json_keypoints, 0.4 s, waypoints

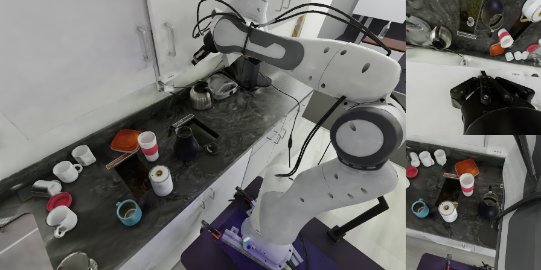R 556 -152 487, 64 16 -75, -24 97 0, 0. Camera -20 357 862, 49 -47 -73, -69 -72 0
{"arm": {"points": [479.9, -171.2, 577.3, 558.8, -162.0, 486.7, 554.0, -142.5, 486.8]}}

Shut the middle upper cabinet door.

{"arm": {"points": [500.0, -170.7, 577.7, 580.7, -162.8, 488.7, 576.3, -143.3, 488.7]}}
